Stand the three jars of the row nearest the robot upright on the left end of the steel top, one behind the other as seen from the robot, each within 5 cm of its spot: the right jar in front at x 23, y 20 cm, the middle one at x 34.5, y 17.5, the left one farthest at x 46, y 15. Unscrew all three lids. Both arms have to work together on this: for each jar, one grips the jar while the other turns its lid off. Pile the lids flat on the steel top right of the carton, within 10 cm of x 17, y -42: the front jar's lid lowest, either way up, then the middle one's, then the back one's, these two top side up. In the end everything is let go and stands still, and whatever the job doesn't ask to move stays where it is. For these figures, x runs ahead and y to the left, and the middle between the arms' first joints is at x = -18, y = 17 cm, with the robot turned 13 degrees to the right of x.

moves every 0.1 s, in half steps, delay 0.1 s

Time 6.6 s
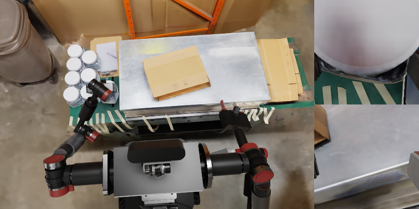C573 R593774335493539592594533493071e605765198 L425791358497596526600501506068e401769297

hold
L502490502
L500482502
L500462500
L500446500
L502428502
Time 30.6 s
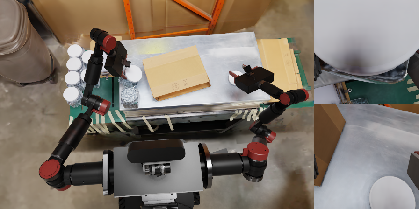C573 R595744369463559572589501545071e623768300 L458752369527596494482499402068e424722320

R370494489502492500500 L490506501497500490490
R372494489500492500500 L484506503497500484490
R368494489502492500500 L482508503495500480490
R370496489502494500500 L478510504496500478490
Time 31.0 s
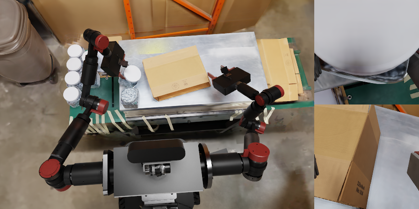C573 R564743367459558570587500550071e608768307 L455753370537592492482499402068e419725320

R368494489502494500500 L478512504496500474490
R372494489502492500500 L478514504494500474490
R369494487502492500500 L478516502494500474490e456524499
R369494487502492500500 L480516503494500474490e456526497
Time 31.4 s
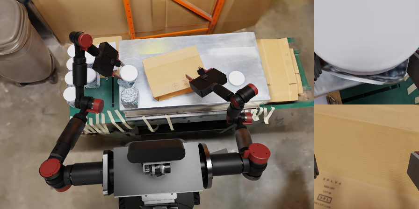C573 R536743364456558569584500554071e591766312 L451756371555583489481499402068e412730320

R368494489502492500500 L484514503496500478490
R368496489502494500500 L486512501495498482490
R379496488502494500500 L492510499497500488490
R391494488502494500500e415492480 L496506500499500492490
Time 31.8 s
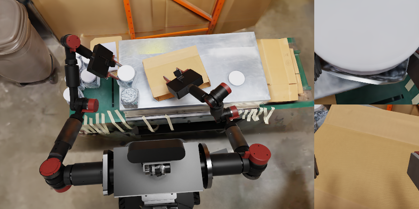C573 R509742362452557567581500558071e574763313 L448759371565575487481500402068e407733319

R422496493e431498477 L498506500
R446498492500496502500 L500508500
R474500496 L500504498
R494500500
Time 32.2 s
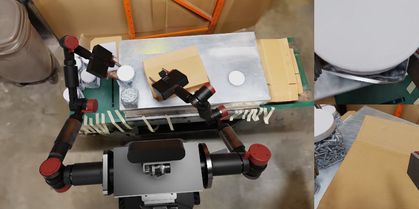C573 R497741361450556567580500560071e565762310 L447759371567574487481500402068e406734319

R500500500
hold
L500502500498500500514
hold
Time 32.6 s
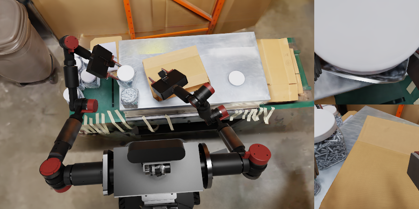C573 R497741361450556567580500560071e564762310 L447759371567573487481500402068e406734319

hold
hold
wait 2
L484496501500496498500
L466494502500492496500
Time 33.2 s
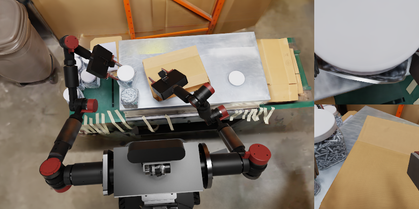C573 R497741361450556567580500560071e564762310 L447759372568573488482500402072e406737317

L473498490499474484500
Re485504489 L485502479500456472500
R482504499498506500500e465502480 L492516473499458464500
R460510495498510500500 L494518477501462458500
